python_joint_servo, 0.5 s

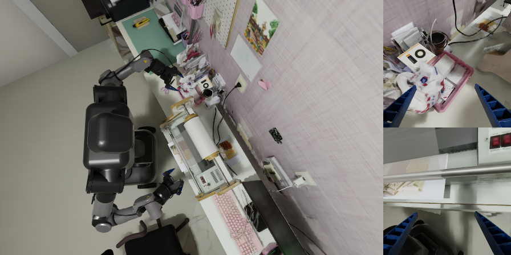R joints 19 -41 -13 -136 112 -68 79, 288 -209 167, 46 52 -72, 50 -82 -27, 101. L joints 19 37 40 -116 -97 -71 -48, 330 413 217, 72 -31 -62, -39 -92 0, 101. Camera 379 -209 1426, 1 24 -97, 100 -6 0
right.servo_j([0.334, -0.714, -0.227, -2.377, 1.962, -1.178, 1.380])
right.gripper.move(0.101)
left.servo_j([0.323, 0.649, 0.704, -2.021, -1.688, -1.236, -0.845])
left.gripper.move(0.101)

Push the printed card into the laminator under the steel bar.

right.servo_j([0.158, -0.833, 0.185, -2.498, 2.240, -1.149, 1.776])
